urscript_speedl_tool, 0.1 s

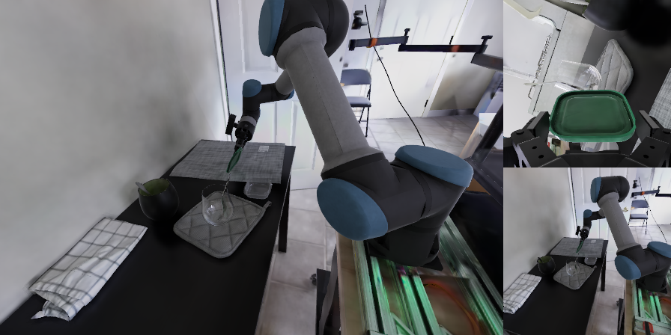R -76 372 683, -22 23 -95, -31 90 29, 82. Camera 467, -3 54 84, 100 6 0

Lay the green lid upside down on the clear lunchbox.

speedl(in_tool([-0.086, -0.036, 0.056, 0.07, -0.05, 1.87]), a=5)
rq_move(40)
